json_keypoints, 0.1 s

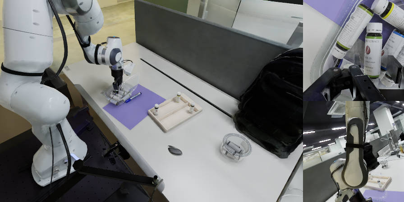R 423 257 41, -11 -8 -99, -74 -66 14, 38. Camera 43 -510 753, 47 54 -70, 75 -66 0
{"arm": {"points": [436.0, 266.8, 160.3, 444.1, 276.1, 37.4, 400.9, 237.5, 45.5]}}

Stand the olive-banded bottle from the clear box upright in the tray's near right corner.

{"arm": {"points": [435.4, 267.1, 149.4, 446.4, 277.5, 26.9, 402.4, 240.2, 33.5]}}
